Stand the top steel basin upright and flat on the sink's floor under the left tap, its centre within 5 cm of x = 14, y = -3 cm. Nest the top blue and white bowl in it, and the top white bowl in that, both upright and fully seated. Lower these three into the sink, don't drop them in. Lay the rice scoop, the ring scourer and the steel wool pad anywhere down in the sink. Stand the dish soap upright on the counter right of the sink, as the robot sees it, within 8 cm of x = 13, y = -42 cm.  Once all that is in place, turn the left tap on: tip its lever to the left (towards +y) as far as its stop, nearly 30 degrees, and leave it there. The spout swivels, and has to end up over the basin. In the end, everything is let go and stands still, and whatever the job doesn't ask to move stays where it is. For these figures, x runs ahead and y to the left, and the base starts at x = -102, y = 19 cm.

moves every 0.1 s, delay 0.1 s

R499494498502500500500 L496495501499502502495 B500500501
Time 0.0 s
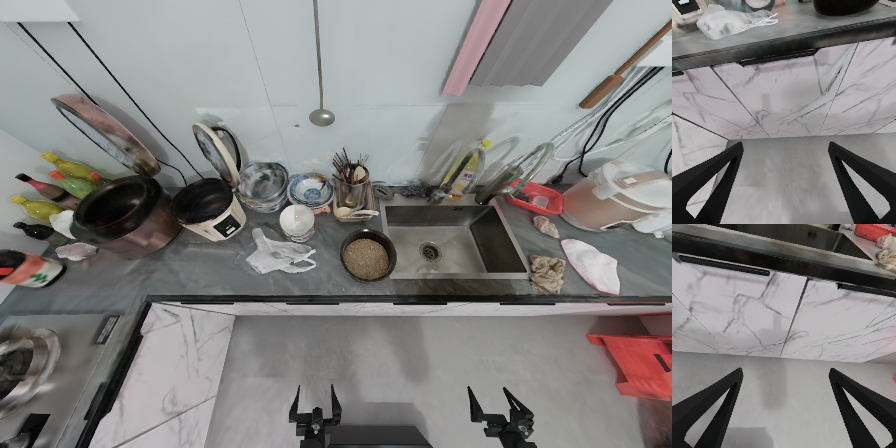C560 R616695212508553584599485501099e624673095 L482695213492552585599514500099e475672095

R497486496504501501500 L490487503499503504495
R494474492508502502491 L479474505499506508482
R490466488511502502491 L471461509500509510485
R487463485511501503488 L467451513501510511479
R488460486512501503494 L469450514501510511487
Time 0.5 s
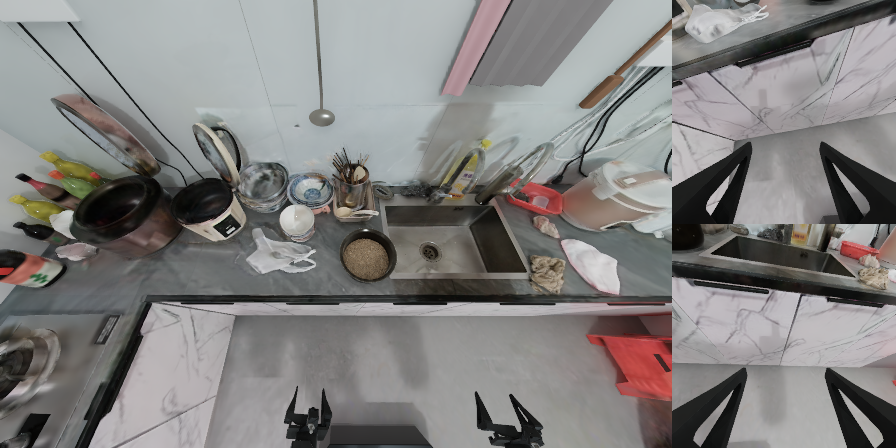C560 R614686210509545589599486497088e622673091 L477690213497558581596523487075e466669097

R491456487513502503489 L471454512501509511480
R490457486513503503493 L472458511500509511487
R489456485513503503488 L474458510500509510481
R487455484513502503492 L473458511500509510488
R488451483515502503487 L474459510500509510481
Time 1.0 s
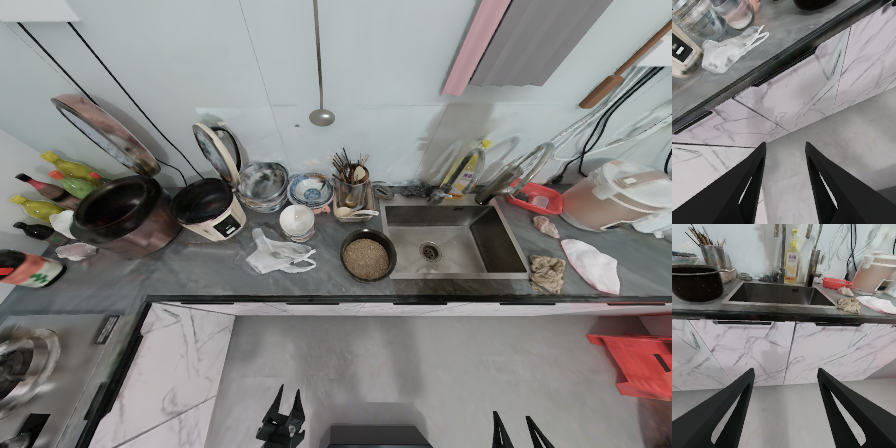C560 R611666204512526596599492490070e616675084 L465674216502563578587537468042e448658103

R487449483515502503492 L473461510500508510488
R487461486512501503487 L482475507501504506494
R489472490508500502491 L490488505
R493484492504501501495 L498498502
R494487493504501502500 L499497502
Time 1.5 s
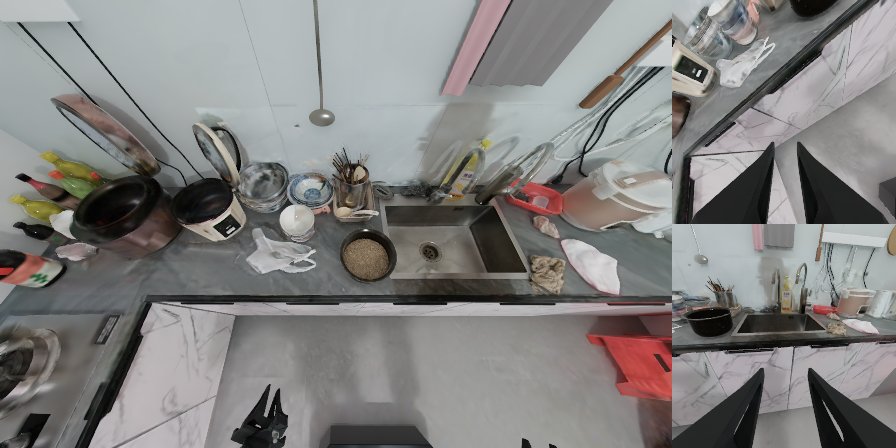C560 R607647199515507599599497485050e611676082 L457663218503563577579546459026e438649107

R494490494504500502500e505500498 L499497502
R495492494503499501500e509499499 L500497502
R494492495502498499500 L500497502
R498491495502500500500 L500497501
R497491495503500500500 L500497501
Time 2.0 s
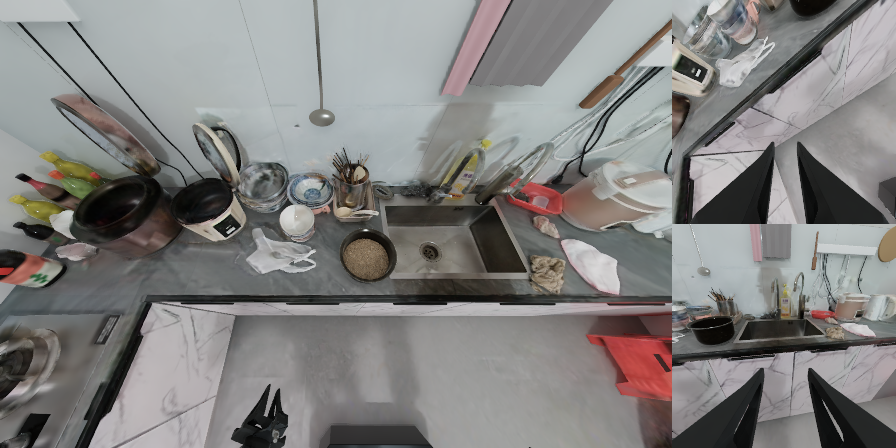C560 R606643197516503599599499484050e611676081 L457663218503563577579546459026e438649107

R496492496 L500498501
R497496497e506499500 L500498501
R497498497e506499500
R497498498
R499498498
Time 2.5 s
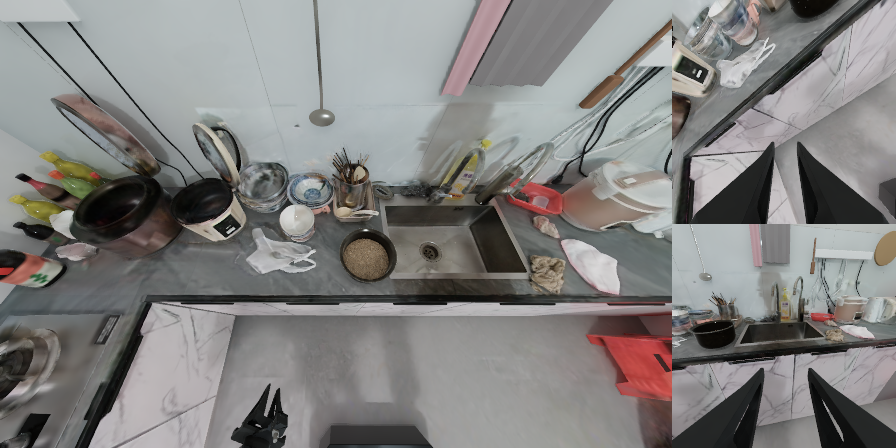C560 R605641196517501599599500483050e611676082 L457663219503563577579546460026e438649108

R499499498
R499499498
hold
hold
hold
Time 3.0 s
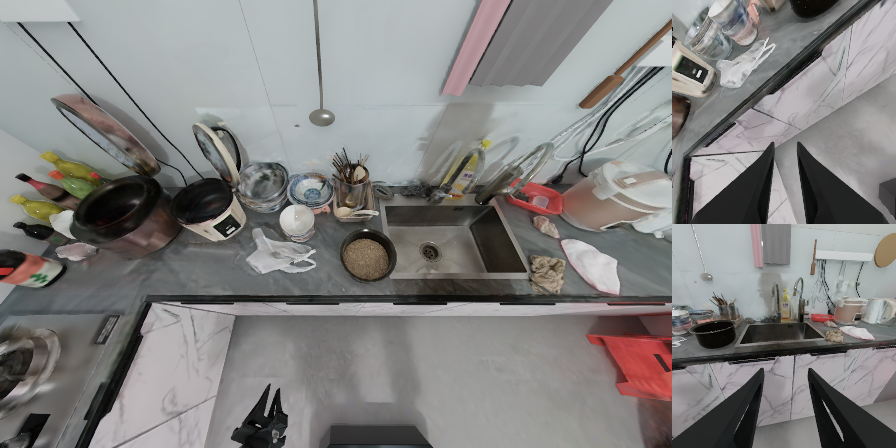C560 R605641196516500599599500484050e612675082 L457663219503563577579546460026e438649108

hold
L501498502e499499502
L504493507501503503500e496494507
L508487513503507506500e492487513
L507481518505510509500e487479518
L505478521505512512500e483471522
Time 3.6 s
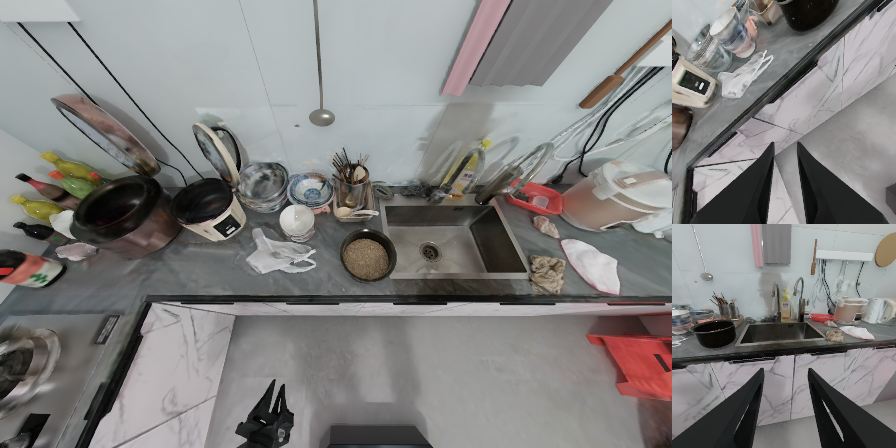C560 R605641196516500599599500484050e612675081 L461659222507560580575550456026e437645112

L504476522505513514500e481464524
L501474522504514516500e480458525
L496476519503515518500e479453523
L488477517503514519500e479448519
L478480511500512519500e479445513
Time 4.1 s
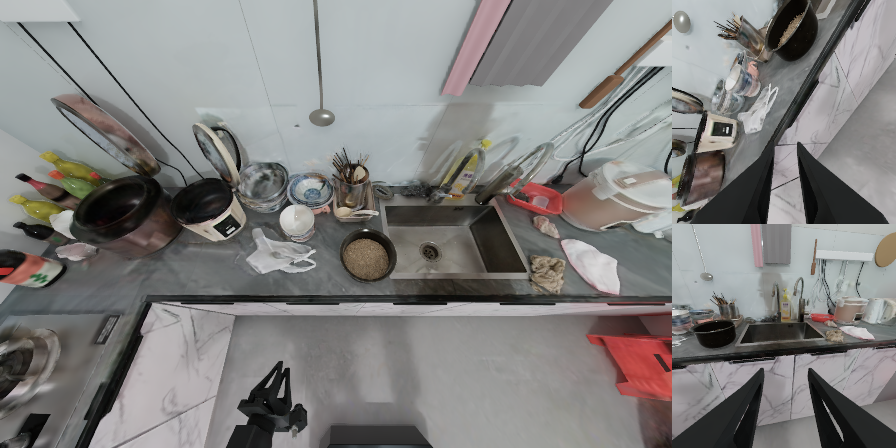C560 R605641196516500599599500484050e612675081 L466646233517555582550567445026e429629123

L467483505498510520500e480443507
L456484501497508519500e481443501
L445487494495506518500e482444494
L435489488493503516500e484447487
L428490480492500514500e485452482
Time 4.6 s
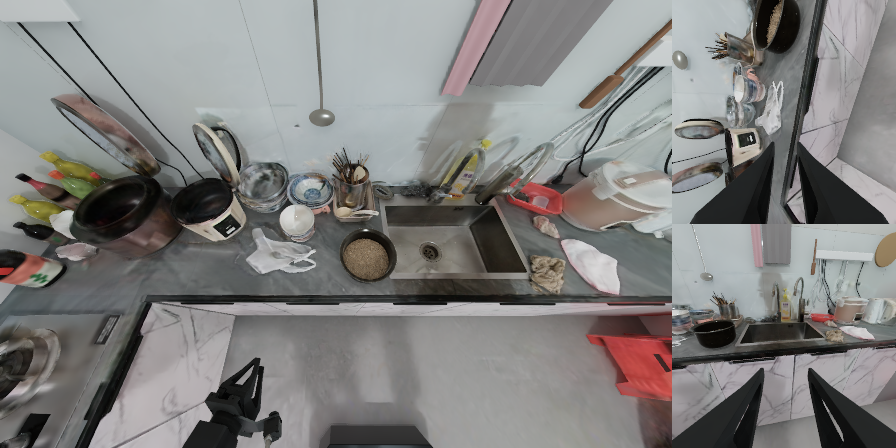C560 R605641196516500599599500484050e612675081 L452635234518563576512575435026e419599126

L424492474492497512500e487457477
L425494468491495509500e489463474
L428497464491494507500e491470474
L434498463492494505500e492477474
L440501461492493503500e494482475
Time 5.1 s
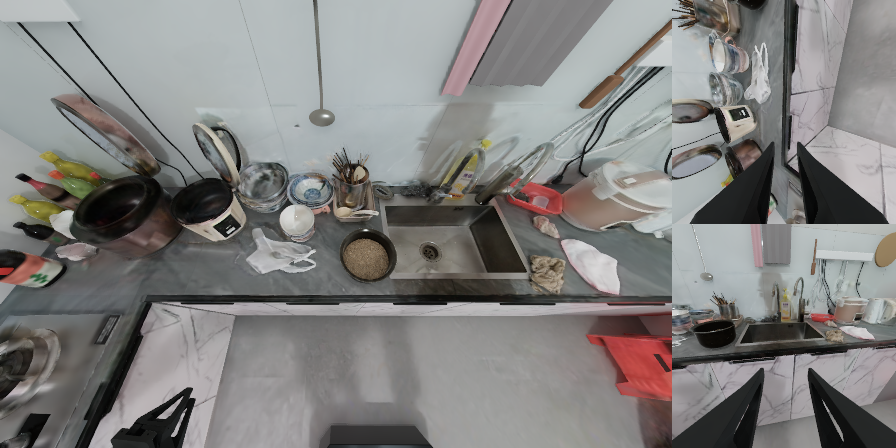C560 R605641196516500599599500484050e612675081 L420630221508574566503566425026e414580116

L449502464493493501500e495487478
L459502469494494501500e496491481
L469503476495495501500e497494486
L480503485497497501500e498497491
L488503492e499499495
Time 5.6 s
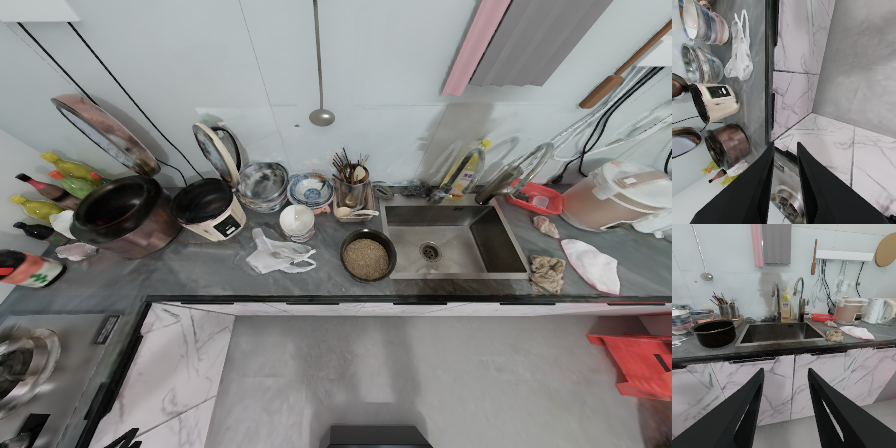C560 R605641196516500599599500484050e612675081 L403630207503581559509559420026e412574107

L493503495
L494502496
L494501496
L494501496
L494502496
L495502497
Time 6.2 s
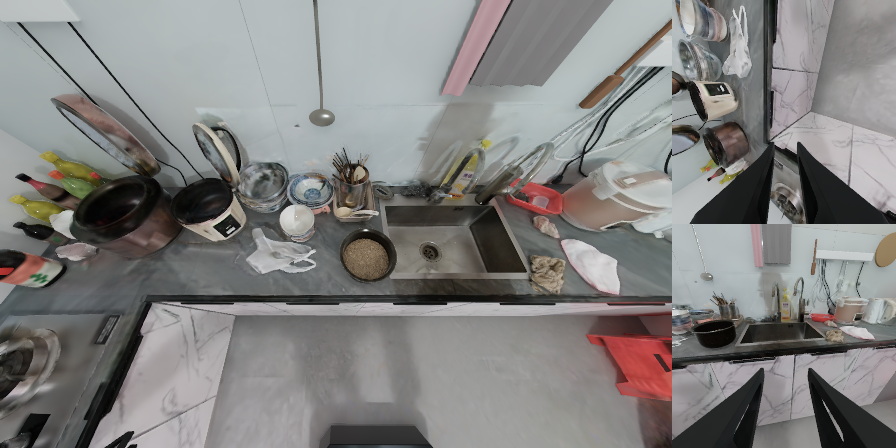C560 R605641196516500599599500484050e612675081 L401630206503581559509558419026e411574106

L497501498
hold
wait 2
B505499500
B510498500
B515497500
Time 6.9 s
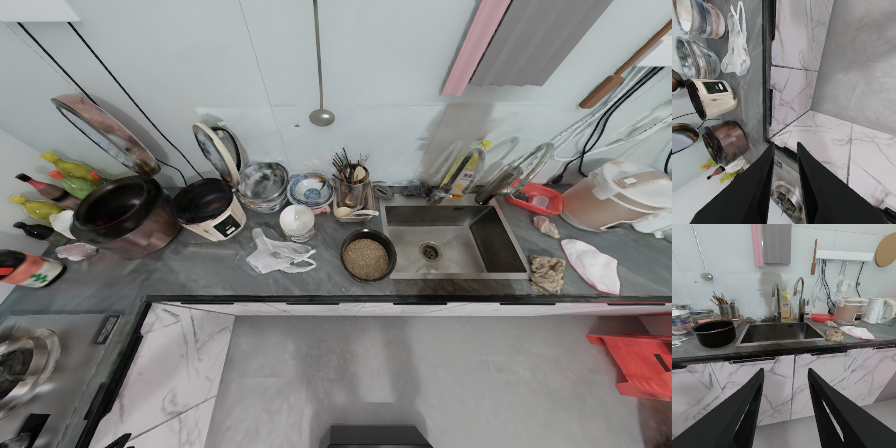C560 R605641196516500599599500484050e612675082 L400630205501581558509558419026e411574106

B518496500
B520495500
B520495500
B520495500
B520495500
